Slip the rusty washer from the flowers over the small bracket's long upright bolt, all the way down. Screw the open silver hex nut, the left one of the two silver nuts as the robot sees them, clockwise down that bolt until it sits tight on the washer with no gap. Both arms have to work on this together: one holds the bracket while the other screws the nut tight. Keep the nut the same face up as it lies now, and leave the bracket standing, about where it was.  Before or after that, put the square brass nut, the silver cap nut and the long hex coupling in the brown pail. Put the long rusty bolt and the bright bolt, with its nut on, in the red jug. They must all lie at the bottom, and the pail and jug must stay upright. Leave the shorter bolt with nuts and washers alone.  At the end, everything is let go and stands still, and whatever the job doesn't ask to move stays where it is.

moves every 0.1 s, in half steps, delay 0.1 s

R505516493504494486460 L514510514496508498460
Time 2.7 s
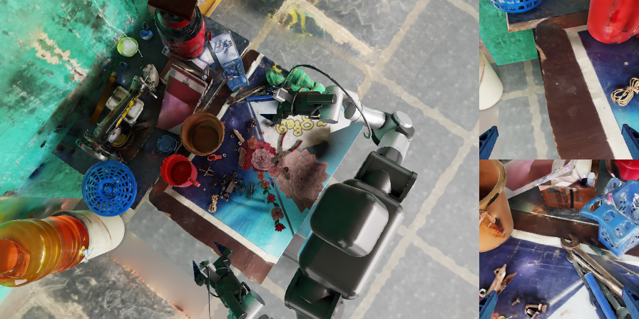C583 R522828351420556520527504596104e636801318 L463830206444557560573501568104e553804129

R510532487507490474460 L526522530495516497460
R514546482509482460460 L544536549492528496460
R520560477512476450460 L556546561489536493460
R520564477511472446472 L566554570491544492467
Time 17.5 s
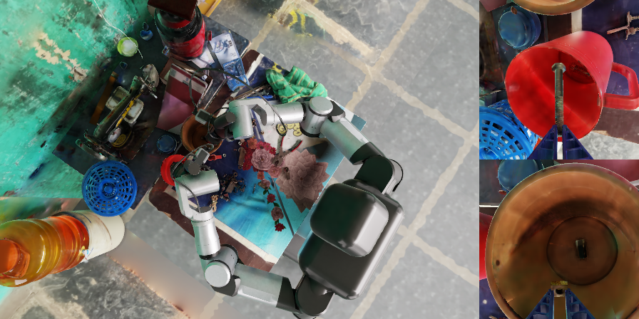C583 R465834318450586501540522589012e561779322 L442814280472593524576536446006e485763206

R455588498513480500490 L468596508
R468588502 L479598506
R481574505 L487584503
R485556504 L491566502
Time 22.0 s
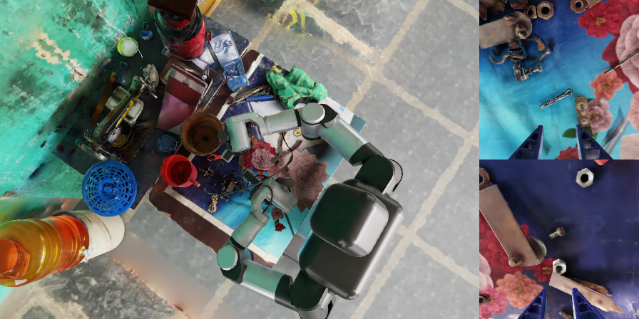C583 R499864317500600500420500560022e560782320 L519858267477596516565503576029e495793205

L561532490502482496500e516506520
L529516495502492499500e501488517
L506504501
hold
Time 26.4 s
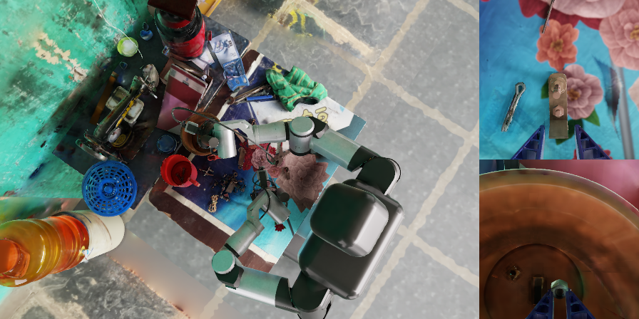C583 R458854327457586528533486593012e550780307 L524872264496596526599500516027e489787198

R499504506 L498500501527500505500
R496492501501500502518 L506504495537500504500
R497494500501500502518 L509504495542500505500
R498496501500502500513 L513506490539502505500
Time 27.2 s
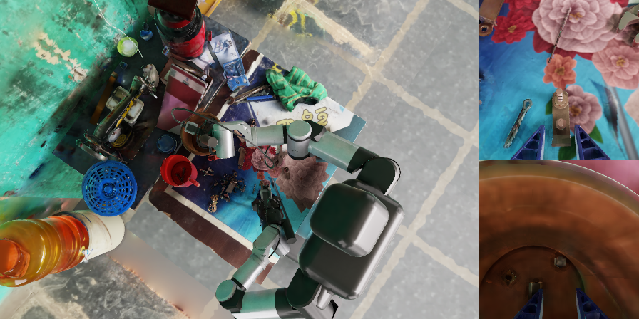C583 R458856328457586529534486593028e548781304 L524871267487565575599501516027e495799168

L500510490539498505500
L497512492535498506500
L498514491528498503500
L499510496514498502500e550522470
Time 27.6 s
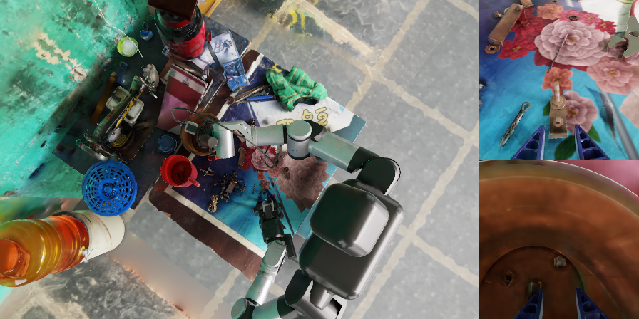C583 R458856328457586529534486593028e548780304 L524871266485540591599500516027e509806153

L498510494e524510486
L498498501501500502474
L501498502501500502474
L500500500500500500487
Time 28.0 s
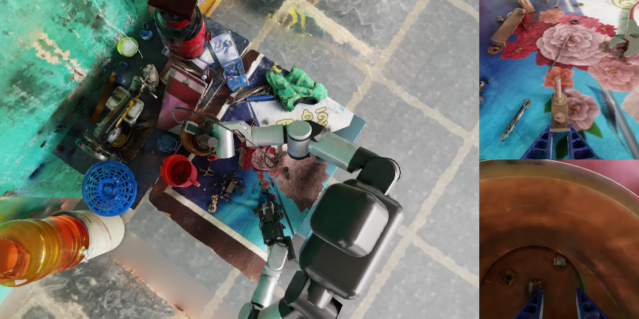C583 R458856328457586529534486593028e548780304 L524872266485537592599500516015e514809149

L498500501500500500487
L498500501500500500487
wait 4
R505476496
R511452491
R519412482
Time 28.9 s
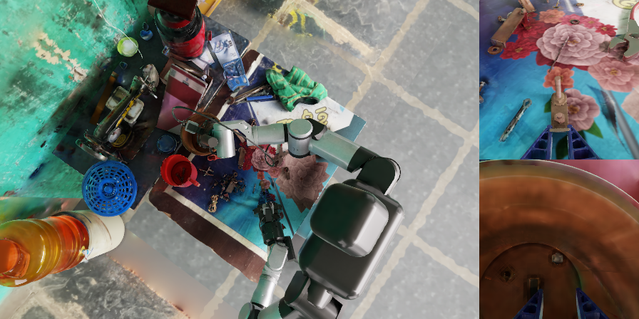C583 R459853328458586529535486593028e550780306 L524872266485537592599500516015e514809149

R529388475498500501500
R562410466481524502500
R596440460467546503500
R617492464462562500500
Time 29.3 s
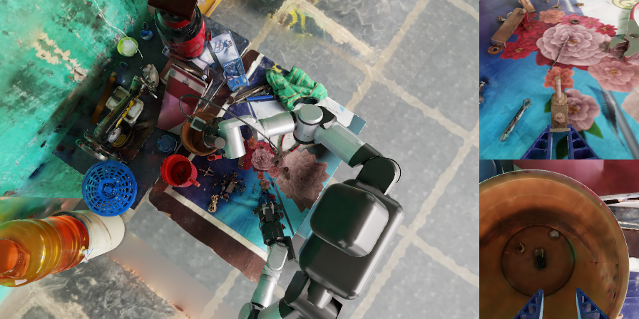C583 R471835323462589527549494587028e556778317 L524872266485537592599500516015e514809149

R620522464458570498500
R619552467458576492500
R611564476463580491500
R607578477466580489500e568544518
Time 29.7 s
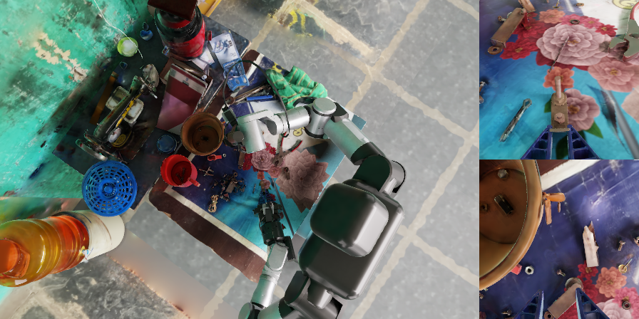C583 R495841317477596516588513545028e569787324 L524872266485537592599500516015e514809149

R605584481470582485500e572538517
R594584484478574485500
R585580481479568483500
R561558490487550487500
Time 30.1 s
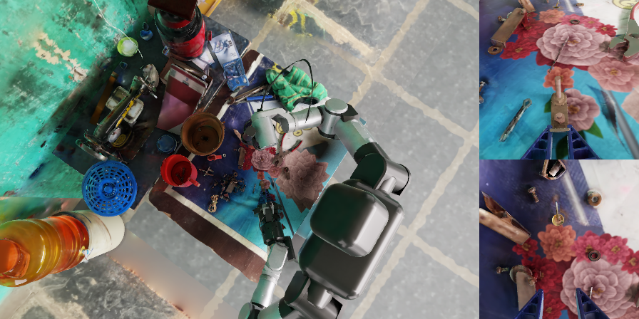C583 R516858313494600505599507484028e582796326 L524872266485537592599500516015e514809149

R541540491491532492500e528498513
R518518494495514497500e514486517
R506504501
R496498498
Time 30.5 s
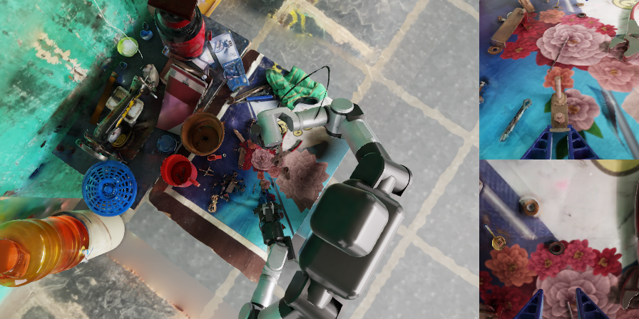C583 R524865312500600500593500464028e588798327 L524872266485537592599500516015e514809149

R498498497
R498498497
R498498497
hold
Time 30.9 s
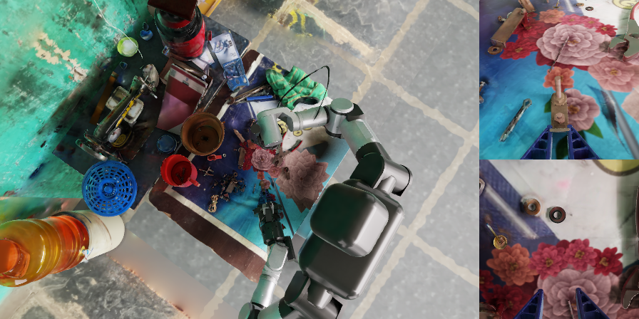C583 R524865312500600500593500464028e588797327 L524872266485537592599500516015e514809149

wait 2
R503496508500482500500
R508492517500466500500
R518496545503450500500
R524502563501438502500e517456535
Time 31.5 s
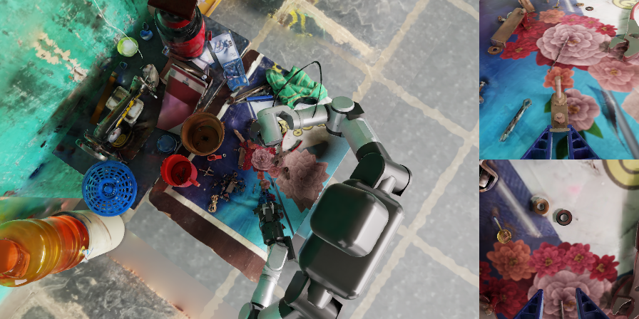C583 R525864314500600500599500484028e588795329 L524872266485537592599500516015e514809149

R520506558502454499500e514458530
R514506547503470498500
R507504522500484500500
R503502510
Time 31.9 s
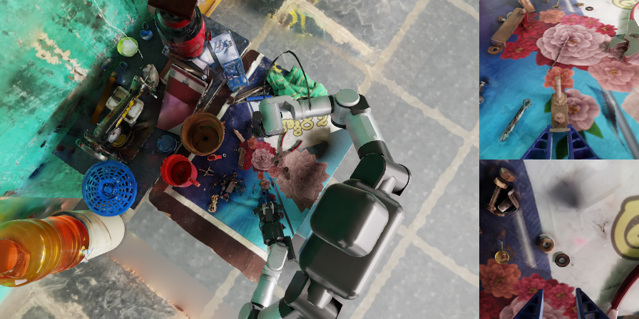C583 R528865324500600500599500516028e591789333 L524872266485537592599500516015e514809149

hold
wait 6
R501516502
R501534502
R504542499
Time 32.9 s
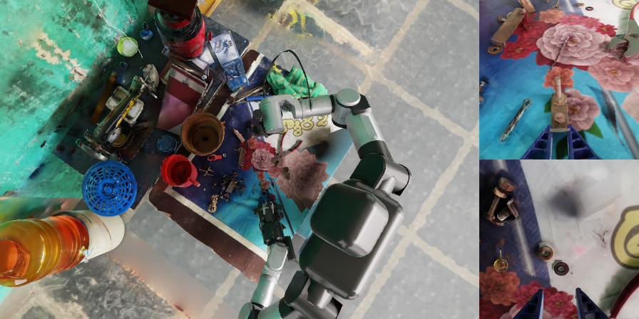C583 R528867325499600500599501516028e591790333 L524872266485537592599500516015e514809149

R503542498
R503532498
R503520498
R500510500
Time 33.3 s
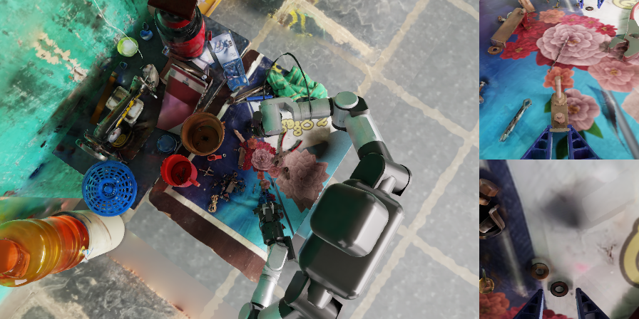C583 R529874325499600500599501516029e591792332 L524872266485537592599500516015e514809149

R500506497
R500506497
R500506497
R500506497
R500506497
R500506497
R500506497
R500506497
R500506497
R500506497
R500506497
R500506497
R502502499
R500500500
R500500500502500499471
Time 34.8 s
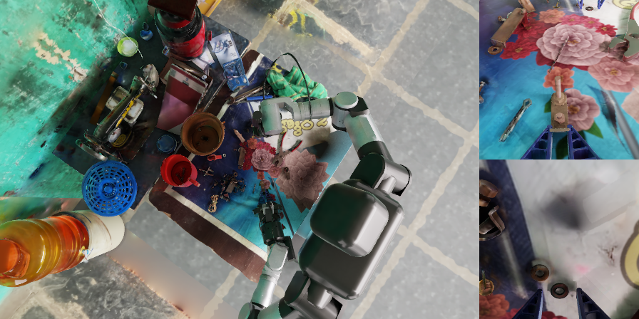C583 R529874325499600500599501516030e591792332 L524872266485537592599500516015e514809149

R500500500502500499471
R499500498500500500485
R498500497500500500489
R498500497500500500489
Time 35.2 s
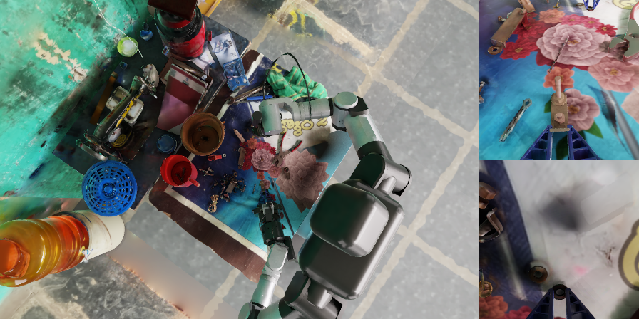C583 R529874325500600500599500516012e591792332 L524872266485537592599500516015e514809149

R500500497500500500489
hold
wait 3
R500480500
R499460498
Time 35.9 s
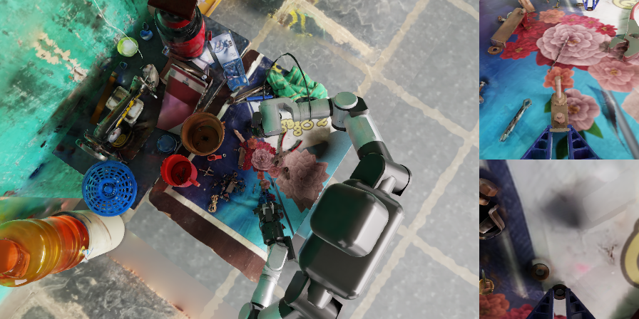C583 R529874325500600500599500516012e591792332 L524872266485537592599500516015e514809149

R491444466500518500490
R485438433498536501490
R481456398500542503490
R480476381501546502490
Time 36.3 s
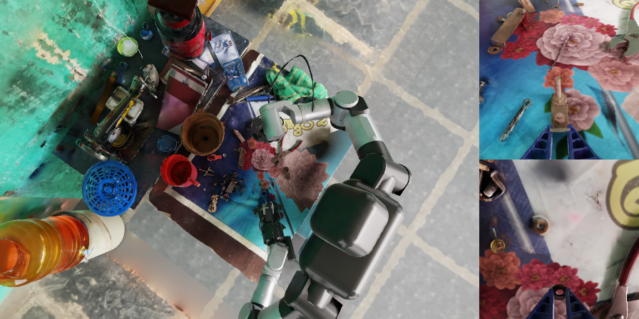C583 R528863315501600500600499495012e589791332 L524872266485537592599500516015e514809149

R484492370498534501490e457516475
R486498373498524501490e452508474
R491502379501514502490
R494504385501510502490
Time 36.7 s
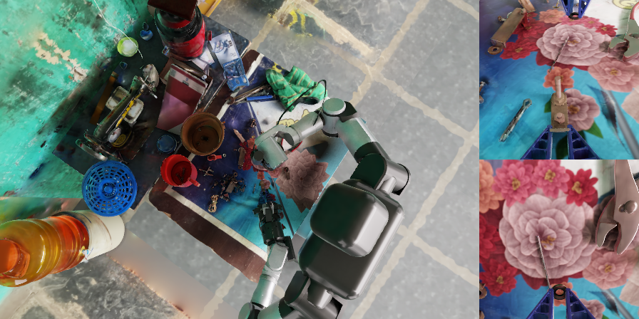C583 R524862289500600500595500469012e581795326 L524872266485537592599500516015e514809149

R496504414500506500490
R498504443500502500490e464488487
R497502477e478478505
hold
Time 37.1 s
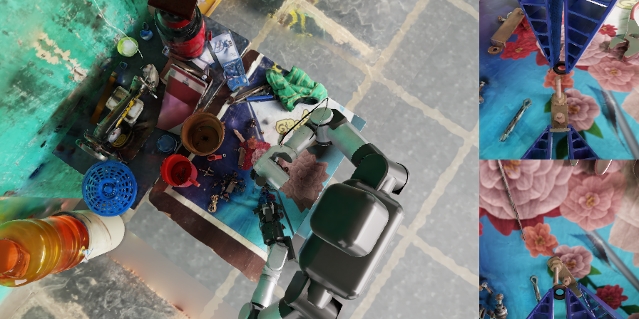C583 R524863273500600500593500464012e574798319 L524872266485537592599500516015e514809149

hold
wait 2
R497508502
R494516502
R497512502
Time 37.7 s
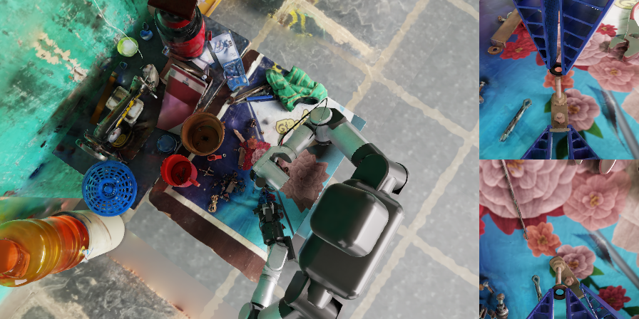C583 R523864273499600500594501465012e573797320 L524872266485537592599500516015e514809149

R502506499e497490505
R500504497e493486508
R498504501
R498506501
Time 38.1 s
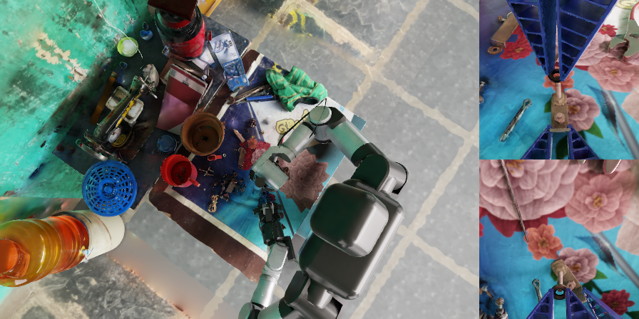C583 R523866273500600500594501465012e572795320 L524872266485537592599500516015e514809149

R500506503
R500506500e495486507
R500506500e493484508
hold
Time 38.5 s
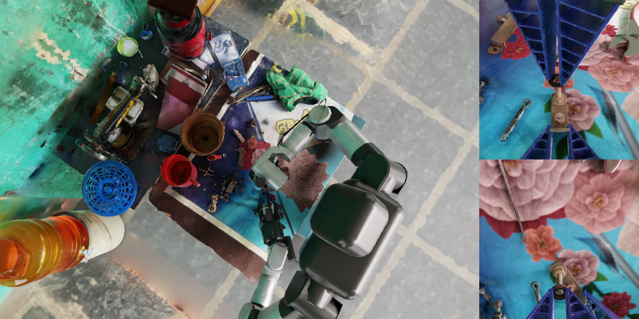C583 R523867273500600500594500465012e572794321 L524872266485537592599500516015e514809149

hold
hold
hold
R500508500
R500514500
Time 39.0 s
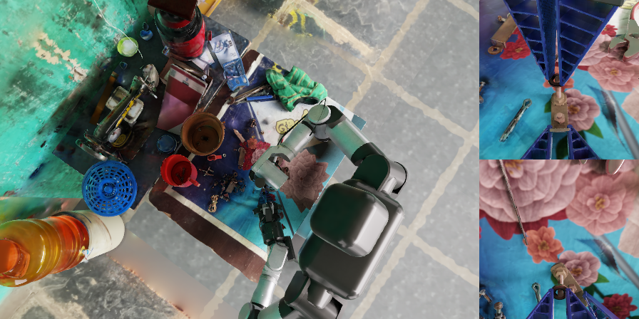C583 R523867273500600500594501465012e571794321 L524872266485537592599500516015e514809149

R501518502
R500520500
R502512499
R502504499
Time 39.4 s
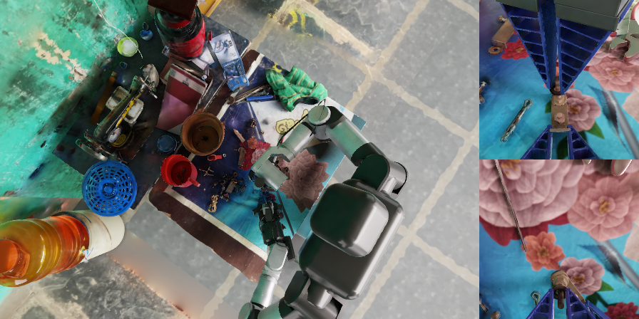C583 R523870273500600500594501465012e572794321 L524872266484537592599500517015e514809149

R500502500500500500519
R500502500500500500519
R502502499499500498514
hold
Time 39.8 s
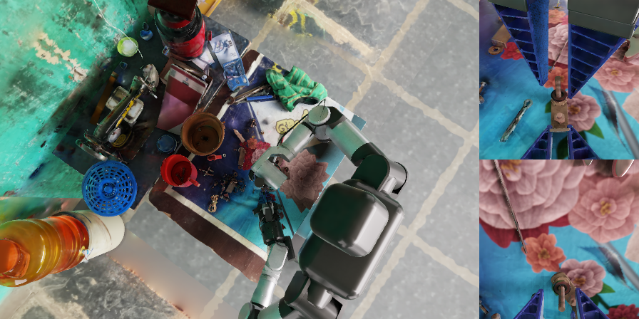C583 R523870273500600500593500465028e572795321 L524872266484537592599500517015e514809149

hold
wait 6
R498478501501502502500
R497456502
R461452525501532504494
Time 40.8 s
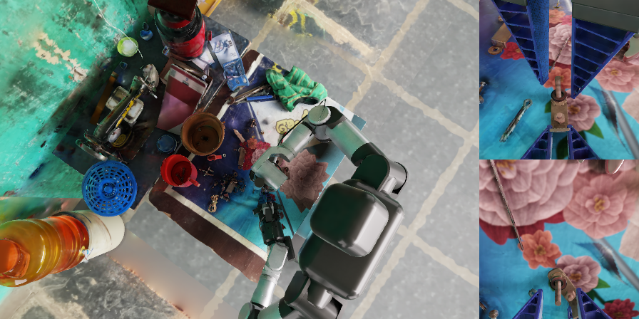C583 R523868273500600500593500464029e571794321 L524872266485537592599500516015e514809149

R430462547501562507494
R408478565501582507500
R398488568500592510500
R397496573499594511500
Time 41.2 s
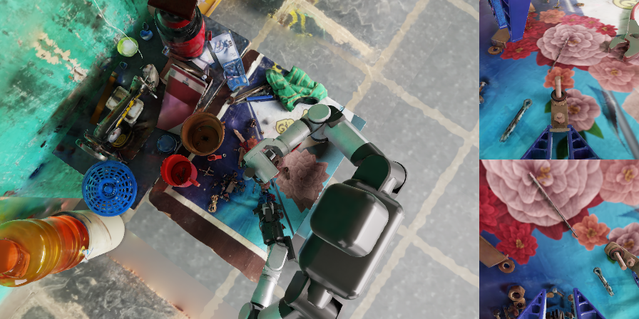C583 R508862283496600501565504424024e569792320 L524872266485537592599500516015e514809149

R400502574496594511500
R413508571495588509500
R424510568493580511500
R447510552495556507500
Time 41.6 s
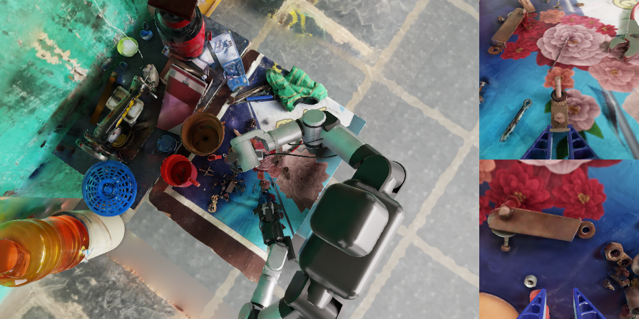C583 R489863297489599503502503400024e563792315 L524872266485537592599500516015e514809149

R466508534497536505500
R480502516500518503500
R495498507
R498496501
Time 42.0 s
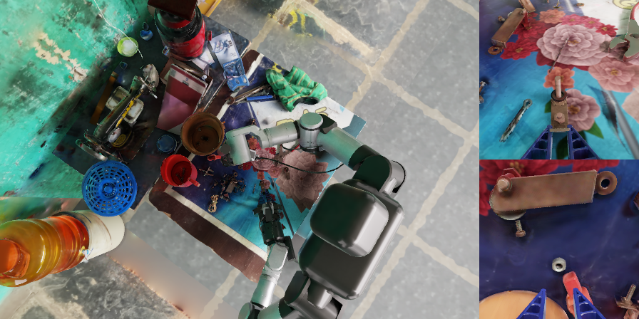C583 R482864303487599503479500402024e561792313 L524872266485537592599500516015e514809149

hold
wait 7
R498512501500502500500
R498526501498506501500
R499538498
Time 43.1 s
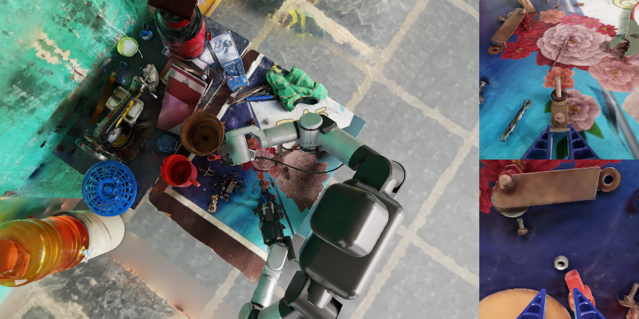C583 R482865304486599504478501402024e560792312 L524872266485537592599500516015e514809149

R502544499499504498500
R502538499
R502530499
R502518499
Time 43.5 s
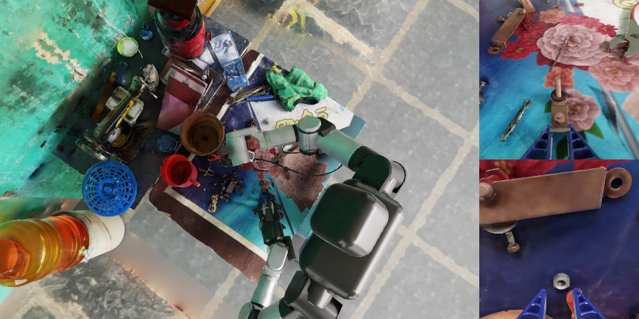C583 R481872304486599504475500403024e560794310 L524872266485537592599500516015e514809149

R502508496
R502504496500500500476
R502504496500500500476
R502504496499500498489
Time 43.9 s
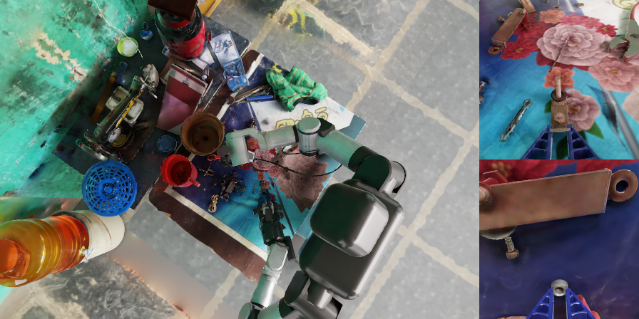C583 R482873304486599504475501403012e560794309 L524872266485537592599500516015e514809149

R500504497499500498489
R500504497500500500489
R503504498
R503504498
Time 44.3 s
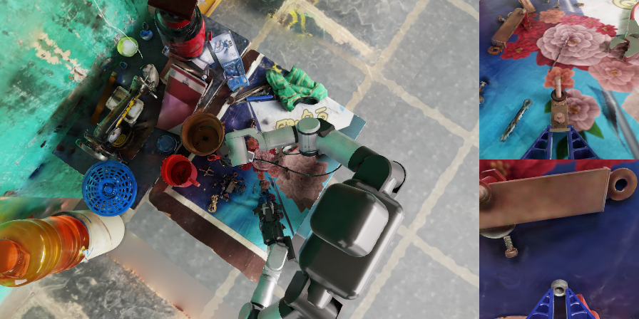C583 R481873304486599504475501403012e560794309 L524872266485537592599500516015e514809149

R502504499
R502502499
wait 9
R504480499
R506458498500498500490
R525440477502472499490
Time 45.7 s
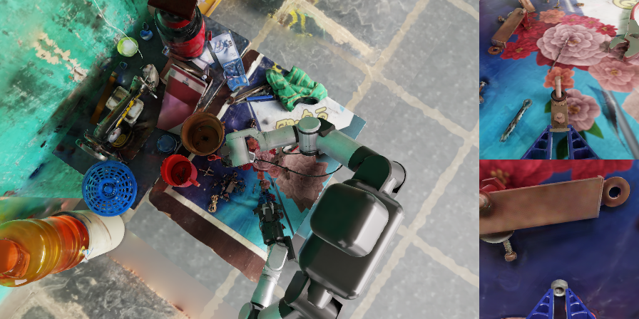C583 R483872303487599504475501403012e561794310 L524872266485537592599500516015e514809149

R545432454506446498490
R555456447509424495490
R555476447511410491490
R547488460511408491490
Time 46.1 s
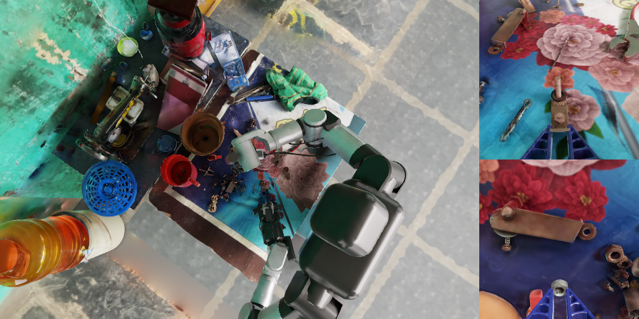C583 R493862294490599503520505402012e564792317 L524872266485537592599500516015e514809149

R536488469509406493490
R531492475507406492490
R528492478505406491490
R525494480507408492490
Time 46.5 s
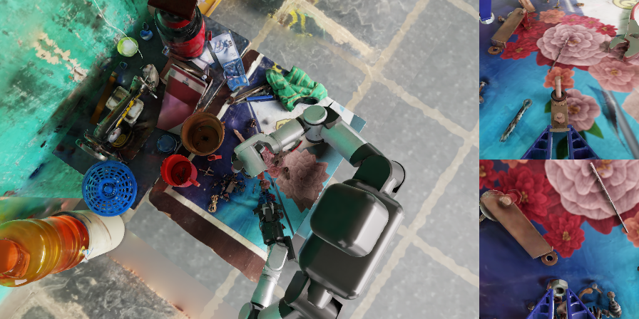C583 R502862287496600503581505441012e564789319 L524872266485537592599500516015e514809149

R524494481504408492490
R526496482503408490490
R523496484502408493490
R524496481501406492490
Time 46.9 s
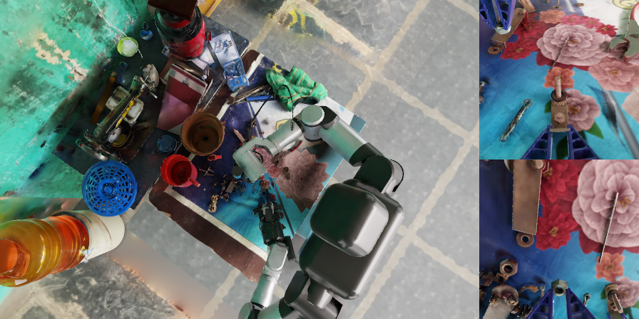C583 R508862283500600503600499508012e561785319 L524872266485537592599500516015e514809149

R524496481500406490490
R522498483498408491490
R523498484495408491490
R524496481495408491490
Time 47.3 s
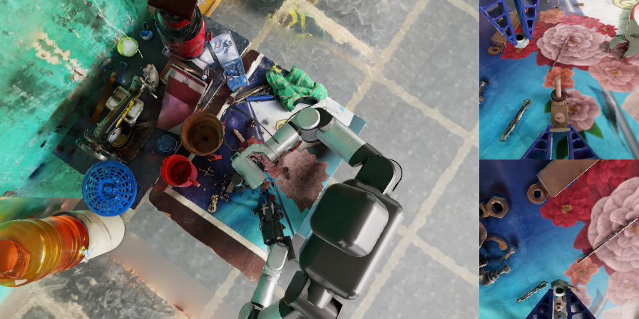C583 R514862279506600503569494572012e558782316 L524872266485537592599500516015e514809149

R524496481495408491490
R524498481493406491490
R524498481493406491490
R520498484494422492490
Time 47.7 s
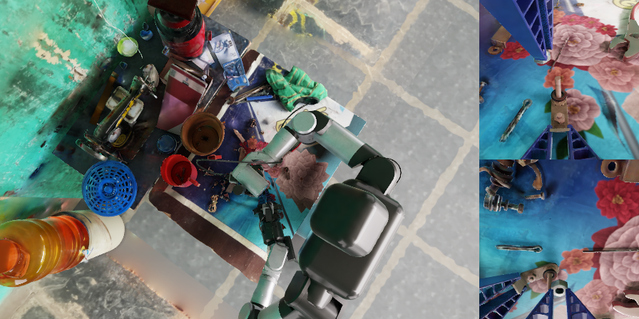C583 R520863275511599504504496600012e555781314 L524872266485537592599500516015e514809149

R516496485492438493490
R506496495496468498490
R499496498500492500490e494486499
R496496501e494486499
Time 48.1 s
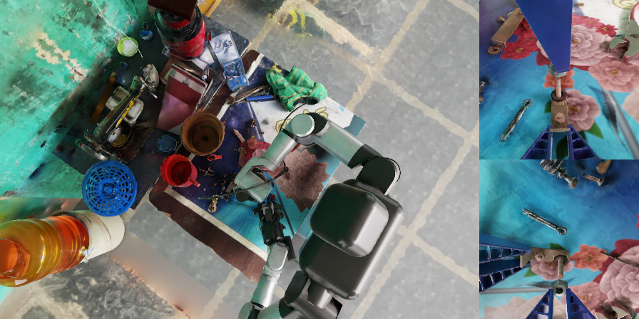C583 R523863272514599504469501595012e553780312 L524872266485537592599500516015e514809149

R492494503
R496496501
R496496501
R497496500
hold
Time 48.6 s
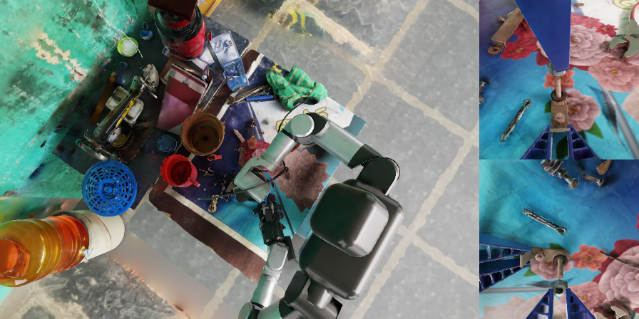C583 R523862272514599504468501595012e553779312 L524872266485537592599500516015e514809149

hold
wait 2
R501508502
R501518502
R502514503
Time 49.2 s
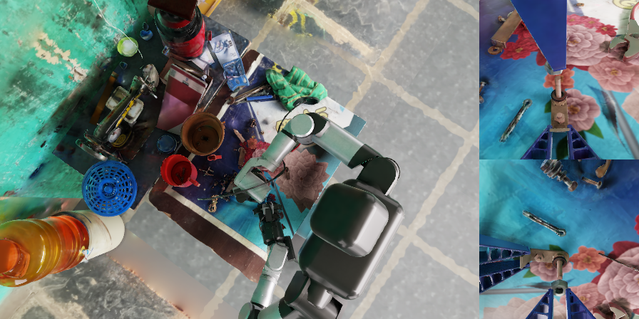C583 R523863272514599504468500595012e553779312 L524872266485537592599500516015e514809149

R503506500
R502506499
R502508499
R503508498
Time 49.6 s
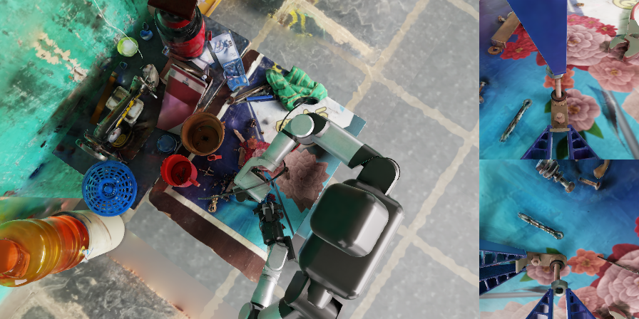C583 R523864273514599504468500595012e553779312 L524872266485537592599500516015e514809149

R503508498
R502510499e497492500
R502510499e497492500
R500506500
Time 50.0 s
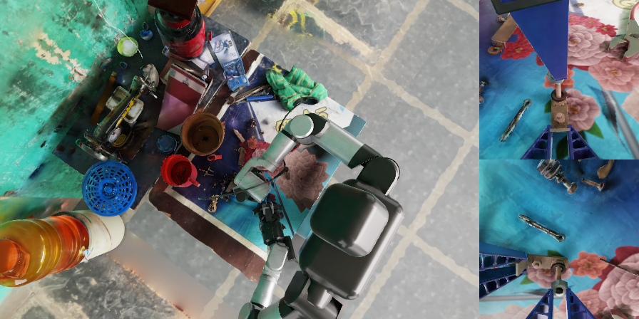C583 R523865273514599504468501595012e553779312 L524872266485537592599500516015e514809149

hold
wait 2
R502514499
R502526499
R503524500500520500490
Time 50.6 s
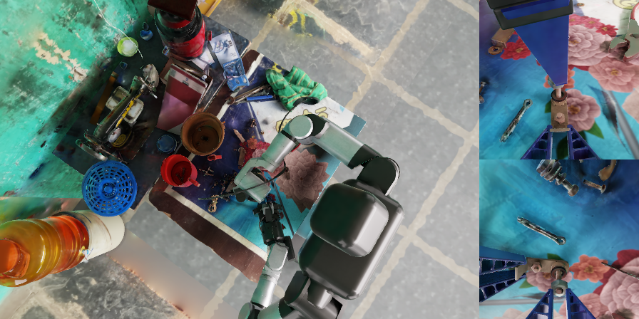C583 R523867273514599504468500595012e553779312 L524872266484537592599500517015e514809149

R503516500500538500490
R500508500500556500490
R500504500500568500490
R500502500498572501490
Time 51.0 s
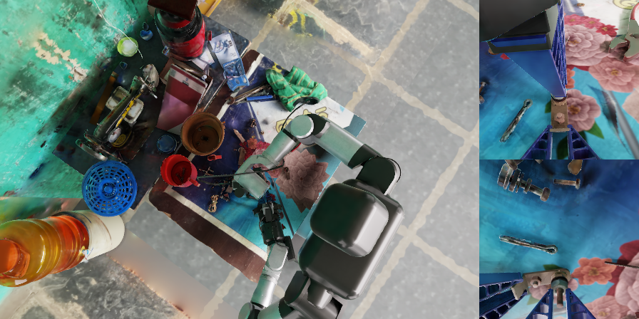C583 R523870272514599500501500600012e555782313 L524872266484537592599500517015e514809149

R500502500498572501490
R500502500498570501490
R500502500498570501490e533526520
R500502500500570500490e538530519
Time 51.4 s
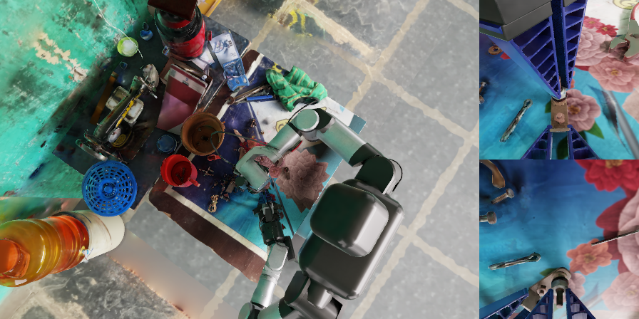C583 R523870272512599493553500585012e560784317 L524872266484537592599500517015e514809149

R500502500499570498490
R500502500498568501490
R500502500498566501490
R500502500498556501490
